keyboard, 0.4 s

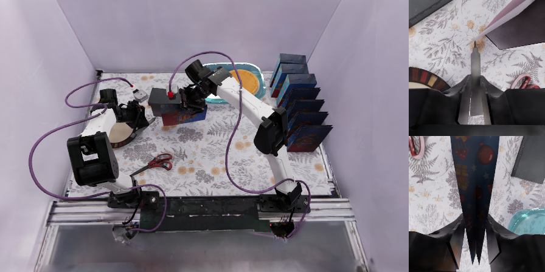R -47 764 561, -56 82 8, -11 -16 98, 29. L -242 832 539, 60 65 47, 72 -17 -68, 16. Camera 942, 1 87 49, 100 -1 0

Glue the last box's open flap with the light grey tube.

R> x29 L> f10 w3 k2 x16
